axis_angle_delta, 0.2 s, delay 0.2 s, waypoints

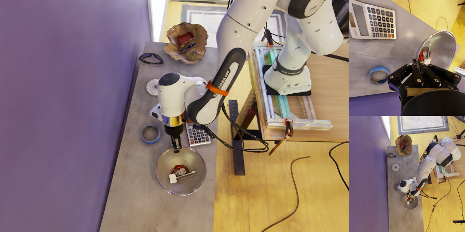R 497 397 117, -9 35 -93, -21 91 36, 8. Camera 502 736 1058, 1 -46 -89, -100 -3 1

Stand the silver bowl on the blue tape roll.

position: 1.0 -1.0 0.0; rotation: -0.54 -0.70 0.47 0.8; gripper: 0.0
